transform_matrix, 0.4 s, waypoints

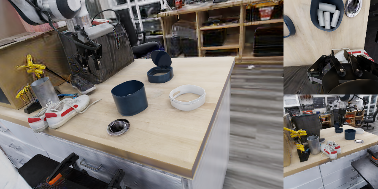R 512 187 186, 4 9 -100, -98 20 -2, 41. Camera -24 -415 431, 72 52 -47, 48 -85 -21
matrix: -0.194 -0.980 0.039 0.512 -0.977 0.197 0.087 0.187 -0.092 -0.021 -0.995 0.186; gripper: 0.041

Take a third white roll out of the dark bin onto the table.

matrix: -0.088 -0.996 0.009 0.531 -0.996 0.088 0.010 0.062 -0.011 -0.008 -1.000 0.161; gripper: 0.042
